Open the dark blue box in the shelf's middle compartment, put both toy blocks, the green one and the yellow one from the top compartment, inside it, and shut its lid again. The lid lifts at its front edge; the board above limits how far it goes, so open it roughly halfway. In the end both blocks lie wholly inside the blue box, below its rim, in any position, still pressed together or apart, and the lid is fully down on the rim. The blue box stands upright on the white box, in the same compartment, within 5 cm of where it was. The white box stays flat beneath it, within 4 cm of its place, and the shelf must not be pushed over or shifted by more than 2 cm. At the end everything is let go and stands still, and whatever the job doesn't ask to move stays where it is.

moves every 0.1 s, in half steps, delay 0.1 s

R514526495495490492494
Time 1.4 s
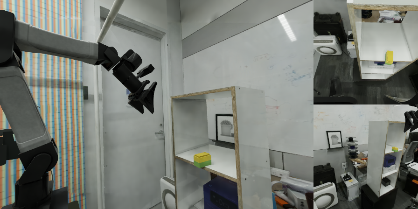C498 R490505384560567543559498419074

R529552490487482485494
R523572482481480489500
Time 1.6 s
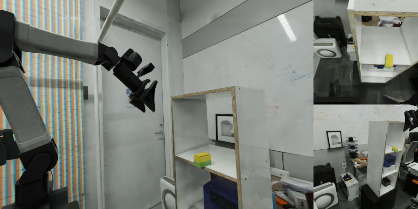C498 R493503385564562545559497420067

R518600473471474492496
R524604478471470488494
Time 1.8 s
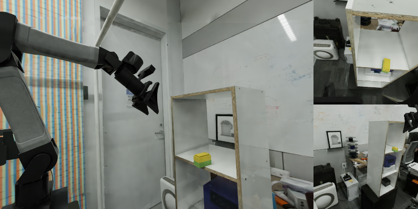C498 R496507384566560545562491422065

R520598479471472490500
R518608477469470492496
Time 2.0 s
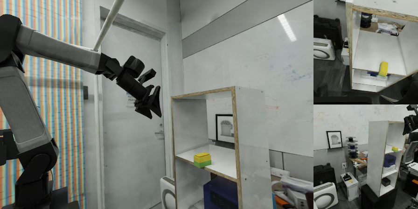C498 R499511383567558547565484426061

R524614478467468489493
R518612477468472494500
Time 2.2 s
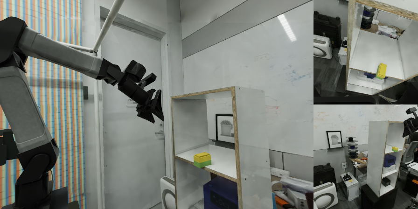C498 R502515382568555548568477430054

R514618477466470493496
R518616479469470490492
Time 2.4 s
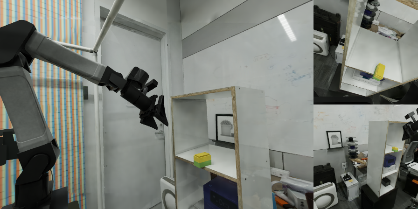C498 R505521381568555548570470436053

R514610479471472492500
R510618477466472493496
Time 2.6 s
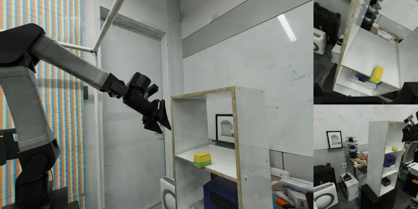C498 R508526380569552550571462441048

R514618477467470489494
R510610477471474492500
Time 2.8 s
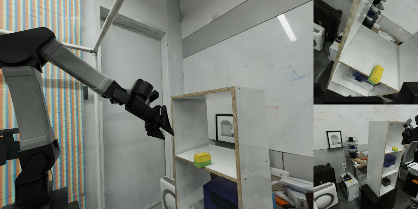C498 R511531379569551551572455447043

R506618474468472494496
R510618477469472490495
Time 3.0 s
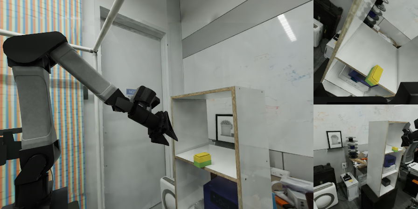C498 R514536378570550552572449453041

R506610478471474492500
R500618476468474494496
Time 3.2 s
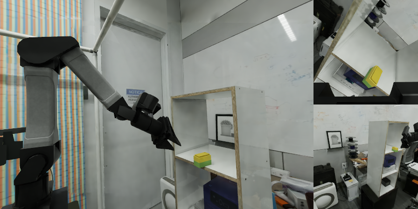C498 R518541377570548553570442459036

R506616476469472490493
R502610478471474492500
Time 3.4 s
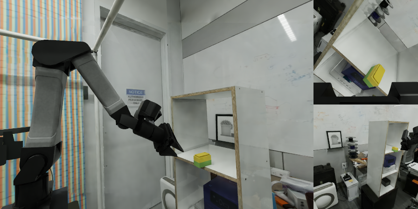C498 R521547377570546554569436466030

R498616478468474496496
R501616482469474492493
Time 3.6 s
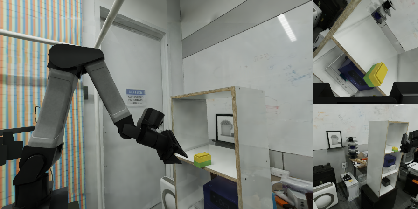C498 R523553375570546555567431473029

R501604484473476492500
R507604486473478492496
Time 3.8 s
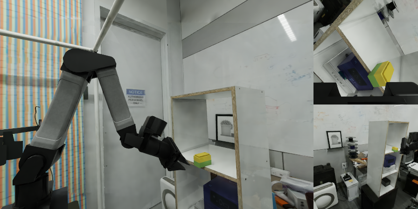C498 R525560374569546555565427480026

R521594492475476488495
R524584496477478488500
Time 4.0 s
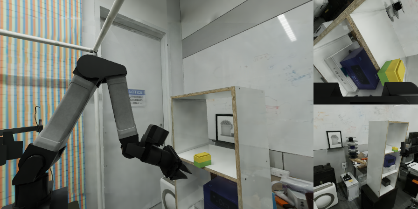C498 R527566374568547556563424487020

R526584498477480488500
R534582503477478484500
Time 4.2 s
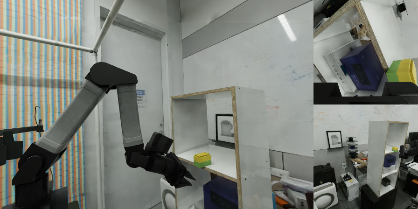C498 R530572373568547556561421493022

R530578502479480486500
R530580502479482488493
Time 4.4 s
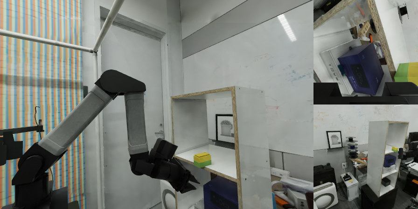C498 R534577374568546557556417499022

R536580507481482487493
R535574509483484487500
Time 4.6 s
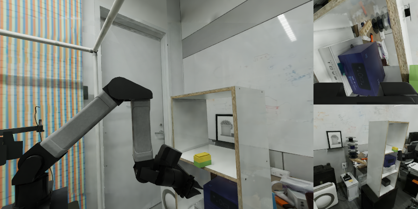C498 R538581375568545558553415504014

R535576509483486485500
R537574509483486485500
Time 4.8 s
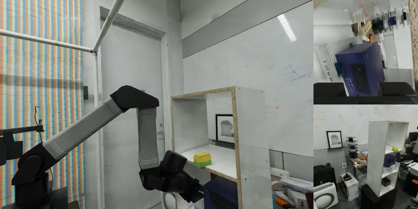C498 R543585376568543559548413508015

R535572509483486487500
R514560503484490493500
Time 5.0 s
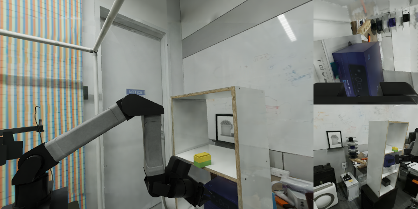C498 R548589378569541560543410512015

R510552503486490493500
R510550501488492493500
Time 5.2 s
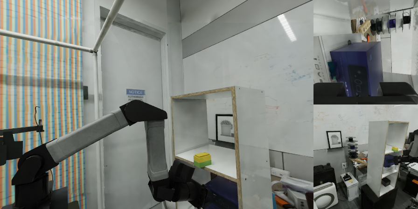C498 R551591379570539560539409515015

R510552501488492493500
R502552498490494495500
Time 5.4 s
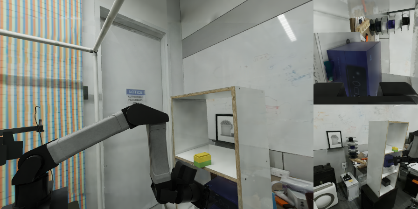C498 R554592380570538560535408516015

R498550498490494497500
R496548498490494499500
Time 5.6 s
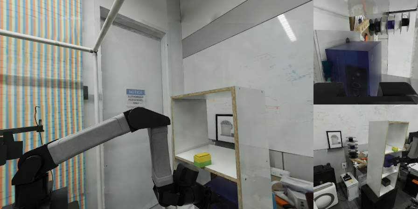C498 R556593380571536561532407518015

R496546498492494499500
R496548498492494499500
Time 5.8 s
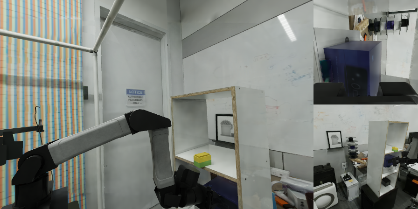C498 R557593381571535561530407519015

R494552496492494499500
R488552493492496501500
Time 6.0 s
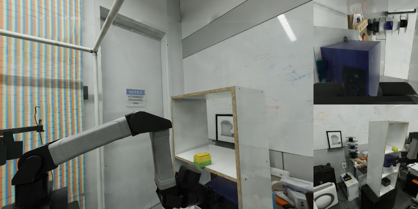C498 R559593381572534561528406519015

R483548491492496503500
R481542491494498506500
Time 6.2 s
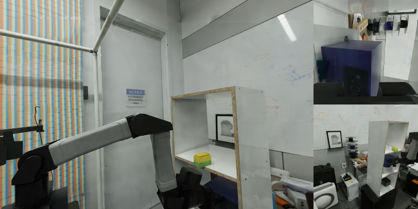C498 R559594381571534561527406520015

R481540491494498506500
R481540491494498506500
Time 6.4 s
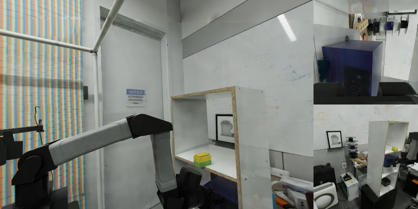C498 R559594381571534561527406520015

R481540491494498506500
R482536493496498506500
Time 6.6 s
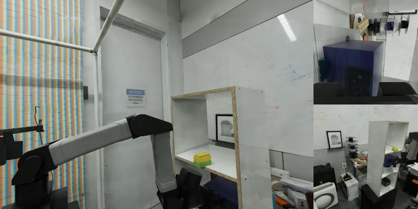C498 R559595381571534561527406521015

R486526495
R492512497
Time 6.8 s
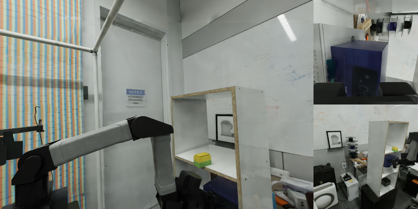C498 R558598381571536561528407522015

R496504500
R496504500
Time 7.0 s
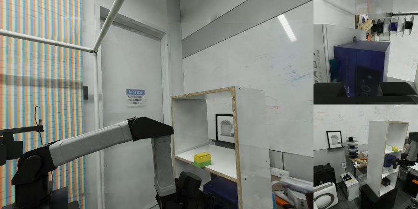C498 R558599380570536561528407523015

R496504500
R496504498
R496504500
R496504500
R496504498
R496504500
R496504500
hold
